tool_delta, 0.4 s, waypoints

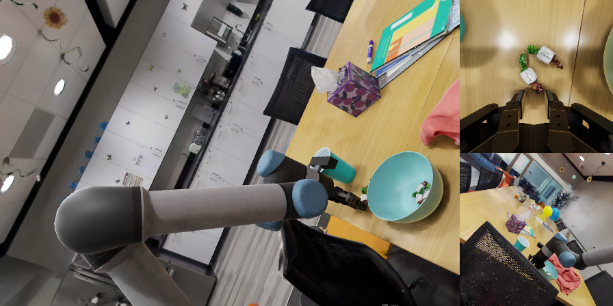R -266 538 649, 0 100 0, 51 0 -86, 26. Camera 568, -40 21 90, 46 89 0

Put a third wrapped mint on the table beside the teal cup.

R500500479500500501501
